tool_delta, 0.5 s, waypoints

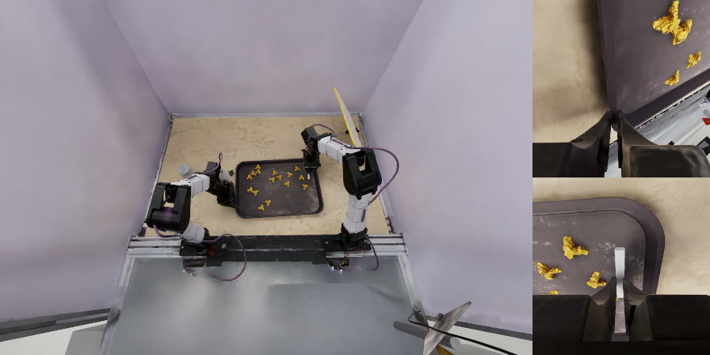R 212 928 514, 1 98 17, 100 -1 1, 8. L -143 939 336, 52 85 2, 85 -52 6, 8. Camera 962, 0 89 45, 100 0 0

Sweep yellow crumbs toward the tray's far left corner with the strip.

R497498508496494500492 L500500500500500500492
